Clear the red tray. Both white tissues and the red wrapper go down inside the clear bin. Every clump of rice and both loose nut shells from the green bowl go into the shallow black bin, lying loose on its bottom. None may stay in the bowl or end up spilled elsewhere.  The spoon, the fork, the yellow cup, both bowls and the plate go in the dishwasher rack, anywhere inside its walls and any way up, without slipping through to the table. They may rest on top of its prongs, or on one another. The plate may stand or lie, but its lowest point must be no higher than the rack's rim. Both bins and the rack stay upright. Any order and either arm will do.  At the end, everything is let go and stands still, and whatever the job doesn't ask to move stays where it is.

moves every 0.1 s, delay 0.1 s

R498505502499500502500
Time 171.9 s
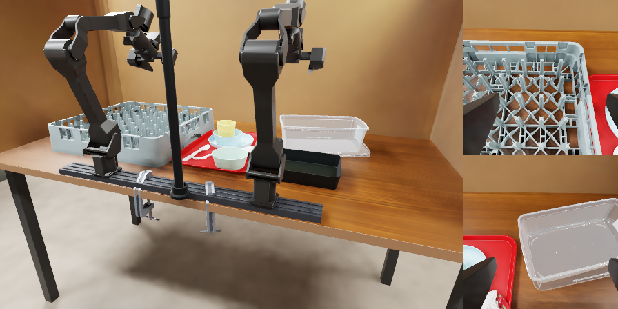C523 R556530495528562573594498466086 L437532537524565572595499469086

R491518509494501507500
R481535517488502514500
R471551520482503520500
R464561519478506522500
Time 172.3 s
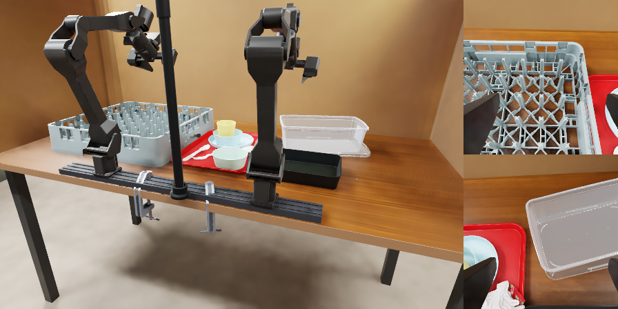C523 R551539499520573565593506464086 L437532537524565572595499469086

R456568514474508521500
R452570507471510518500
R452567499470511514500
R456561492471512509500
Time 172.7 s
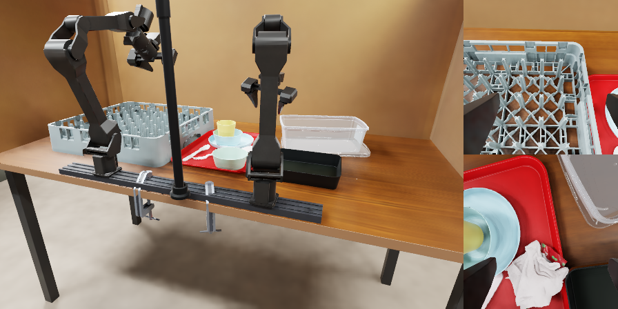C523 R534566504504595531585514449086 L437532537524565572595499469086

R463550489475511504500
R471537489481508502500
R483522492488505501500
R494508497495502500500
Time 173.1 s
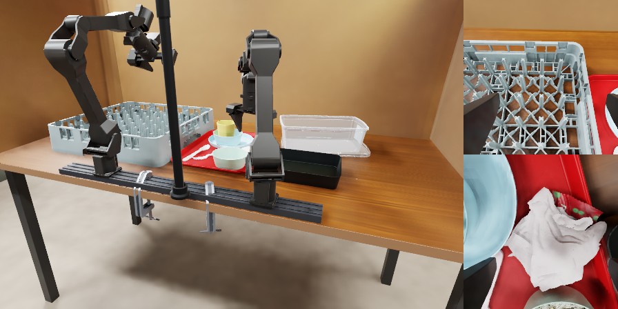C523 R520585500500600500576500435086 L437532537524565572595499469086

hold
hold
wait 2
R499503499501508500495
R498506496500516500495
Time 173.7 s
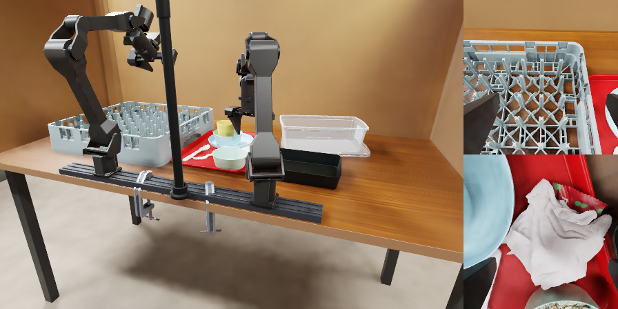C523 R519586499500600497575498434085 L437532537524565572595499469086

R499507495500520500500
R498506496500519500500
R498506496500519500500
R498506496500520500500
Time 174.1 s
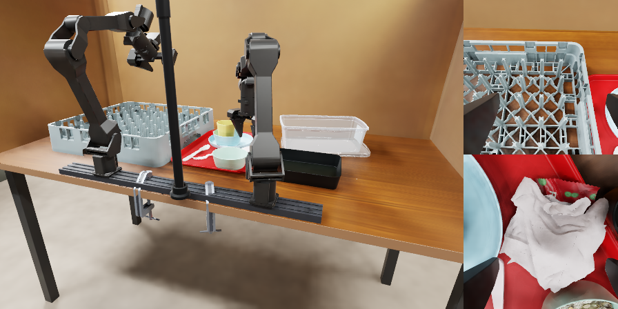C523 R519589497500600497556497417082 L437532537524565572595499469086

R498506496500520500500
R498507496500519500500
R499510497500511500500
R500514499500504500500
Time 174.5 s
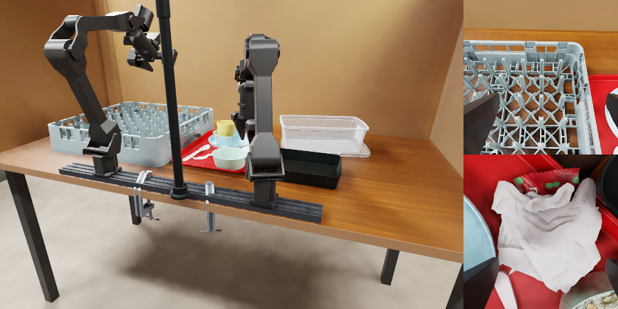C523 R518592496500600497532497405082 L437532537524565572595499468086

R500515500
R500515500
R500515500
R500515500
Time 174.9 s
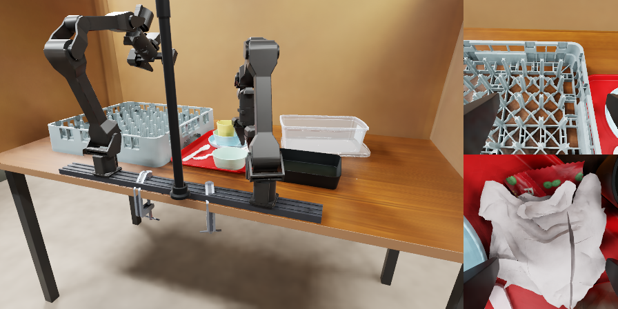C523 R518597496500600497531497405082 L437532537524565572595499468086

R500515500
R500509499
R500504499
R500502498
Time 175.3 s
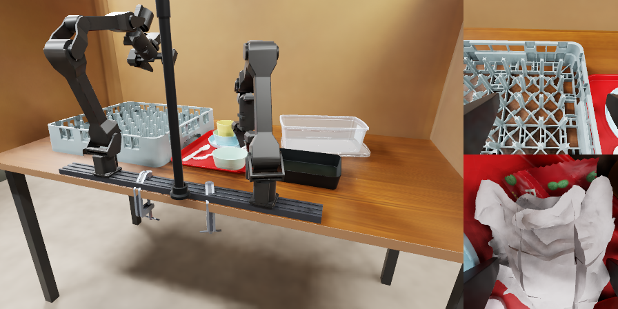C523 R518601496500600499531499405082 L437532537524565572595499468086

R500502499500500500495
R500501499500500500495
R500499498499500500492
R500495499499500500492
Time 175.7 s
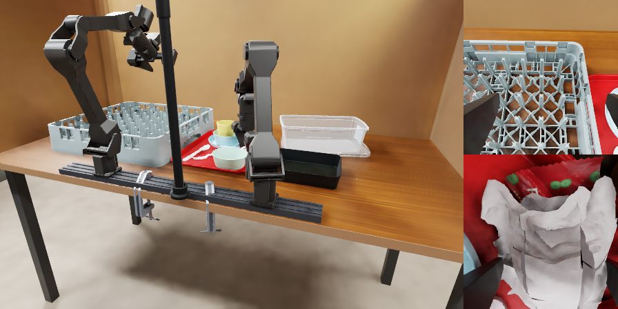C523 R518601496500600499531499405074 L437532537524565572595499468086

R500493500500500500492
R500492501501500500492
R500494501501500500492
R500496502501500500492
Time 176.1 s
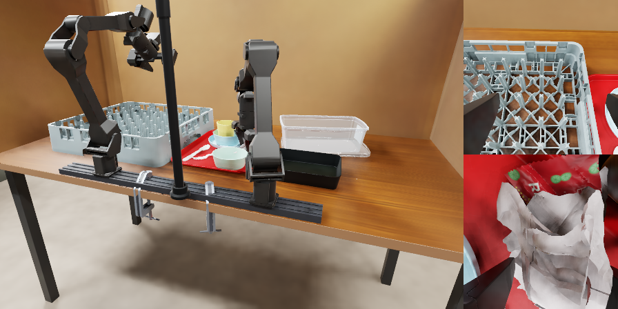C523 R518600495500600497531497405058 L437532537524565572595499468086

R500499501501500500492
R500498502501500500492
R500493500500500500492
R500486502501500500495
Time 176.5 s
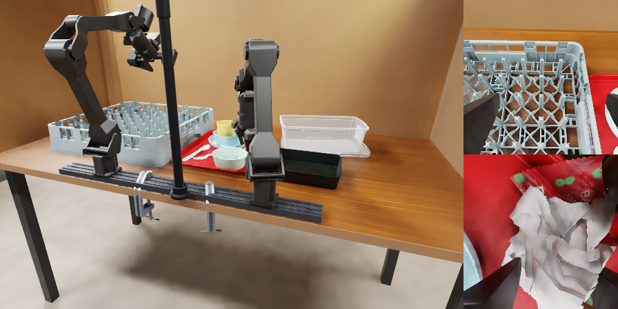C523 R518599495500600497531498405042 L437532537524565572595499468086

R501485501501500500492
R502484501501500500492
R502484501500500500492
R501484501500500500492
